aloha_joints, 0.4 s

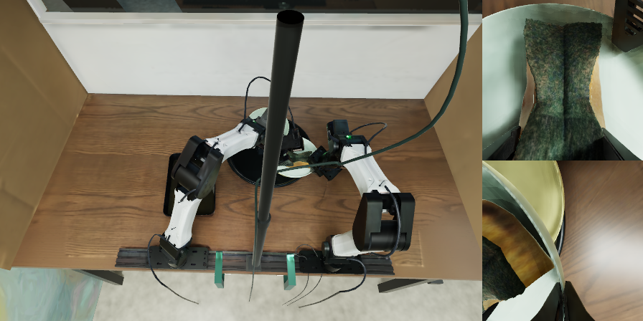R joints 1 81 59 -55 -13 49, 286 -204 131, 22 23 -95, -67 -67 -31, 3. L joints -38 119 91 -34 35 45, 337 -127 125, -3 -69 -72, -100 3 1, 49. Camera -196 32 959, 53 2 -85, 3 -100 0
[-0.655, 2.069, 1.595, -0.586, 0.612, 0.788, 0.51, 0.024, 1.407, 1.030, -0.952, -0.231, 0.847, 0.03]

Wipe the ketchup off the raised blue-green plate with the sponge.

[-0.606, 2.150, 1.714, -0.683, 0.593, 0.819, 0.47, 0.022, 1.399, 1.027, -0.944, -0.243, 0.845, 0.00]
